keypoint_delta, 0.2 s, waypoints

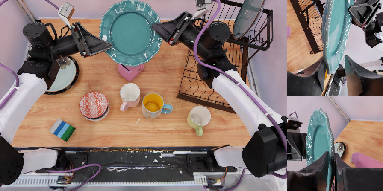R 51 474 435, -74 -9 66, 46 65 60, 7. L -109 500 379, 89 4 45, 28 -83 -49, 31. Camera 819, 2 93 37, 100 -2 0

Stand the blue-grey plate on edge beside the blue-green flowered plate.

R501496500502498500494488492 L498503496499509504501503496
